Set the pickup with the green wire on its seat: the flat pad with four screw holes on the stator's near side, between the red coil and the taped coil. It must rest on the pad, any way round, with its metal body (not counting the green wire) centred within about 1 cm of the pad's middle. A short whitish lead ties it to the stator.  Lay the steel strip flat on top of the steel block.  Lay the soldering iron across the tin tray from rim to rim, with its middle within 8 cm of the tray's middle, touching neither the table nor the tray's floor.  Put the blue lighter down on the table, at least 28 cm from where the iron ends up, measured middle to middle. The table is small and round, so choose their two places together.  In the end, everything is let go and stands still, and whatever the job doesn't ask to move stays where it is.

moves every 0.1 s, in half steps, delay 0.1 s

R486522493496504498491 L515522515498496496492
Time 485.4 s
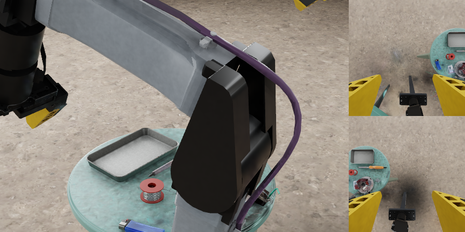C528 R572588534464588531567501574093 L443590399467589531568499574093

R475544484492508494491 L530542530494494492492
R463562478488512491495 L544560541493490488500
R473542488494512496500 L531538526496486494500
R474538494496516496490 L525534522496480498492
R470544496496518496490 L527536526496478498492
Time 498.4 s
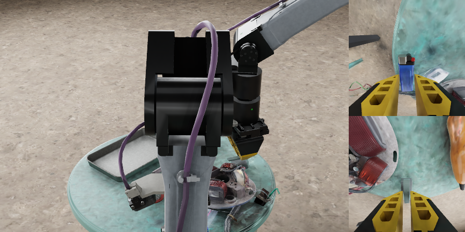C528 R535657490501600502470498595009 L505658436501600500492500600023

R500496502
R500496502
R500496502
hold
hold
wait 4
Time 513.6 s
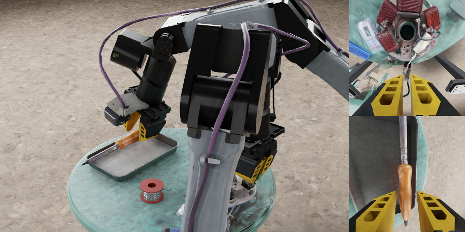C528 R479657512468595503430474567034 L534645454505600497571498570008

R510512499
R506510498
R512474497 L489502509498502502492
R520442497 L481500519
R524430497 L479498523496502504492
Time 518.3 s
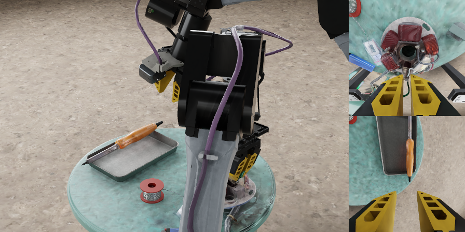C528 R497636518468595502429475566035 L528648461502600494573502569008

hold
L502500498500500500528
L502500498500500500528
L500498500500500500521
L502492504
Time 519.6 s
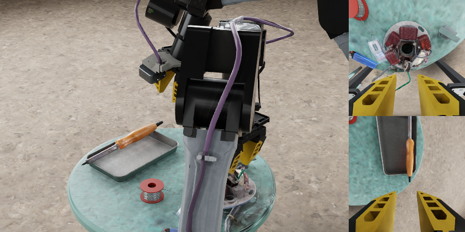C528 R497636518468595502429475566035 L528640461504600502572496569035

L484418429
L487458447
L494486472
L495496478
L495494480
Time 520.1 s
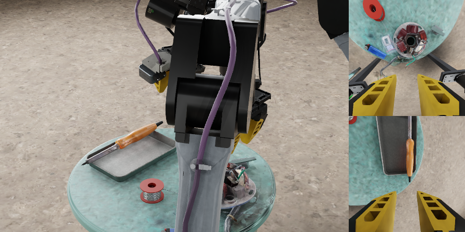C528 R497636518468595502429475566035 L526628454505600508572491568035

L495494482
L497490484
L499488490
L498488494
L500490498
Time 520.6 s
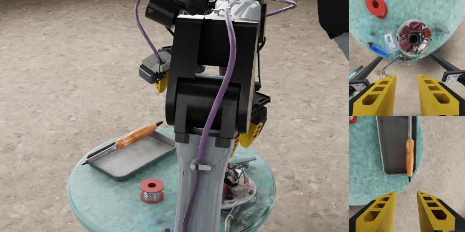C528 R497636518468595502429475566035 L526628452505600505572493569035

L500494500
hold
hold
hold
hold
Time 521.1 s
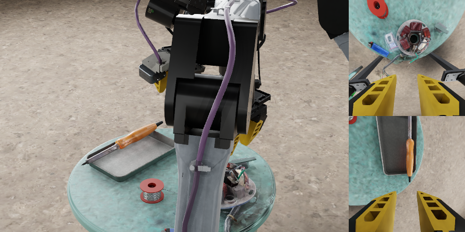C528 R497636518468595502429475566035 L526627451505600506572493569035

hold
hold
hold
hold
hold
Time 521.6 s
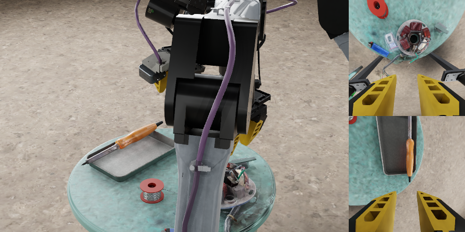C528 R497636518468595502429475566035 L526627451505600506572493569035

hold
hold
hold
hold
hold
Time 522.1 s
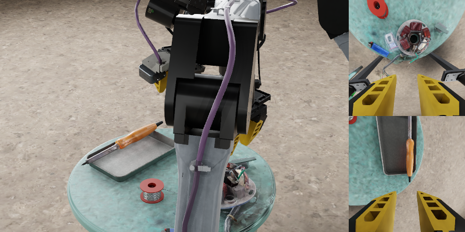C528 R497636518468595502429475566035 L526627451505600506572493569035

done
